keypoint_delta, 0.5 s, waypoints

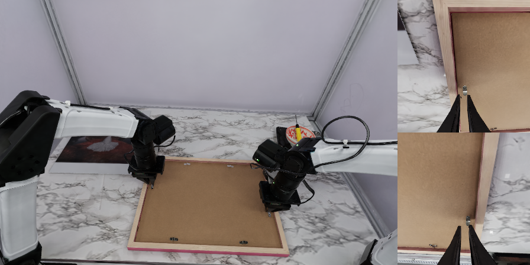R 241 597 356, -5 100 3, 100 5 -3, 14. L -131 598 446, 3 100 2, 100 -3 -3, 13. Camera 640, 3 65 76, 100 -4 0

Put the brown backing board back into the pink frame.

R497520507518502488509498489 L506519506489501496498499495
